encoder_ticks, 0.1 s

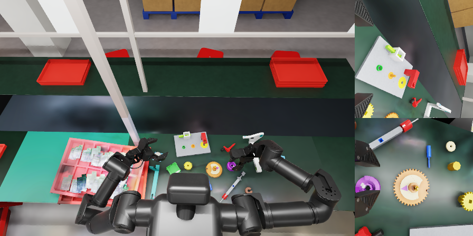R joints 14 -96 3 -127 -22 20 63, 327 -297 116, -7 27 -96, 98 19 -2, 44. L joints 9 47 6 -138 38 52 -26, 421 137 173, 55 -65 -53, -77 -64 0, 108. Camera -89 12 1319, 53 3 -85, 3 -100 -2
2208,958,2081,606,1801,2279,2767,44,2151,2583,2116,474,2480,2643,1755,108

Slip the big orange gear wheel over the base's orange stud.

2051,1093,2198,595,1902,2327,2867,43,2151,2583,2116,474,2480,2643,1755,108
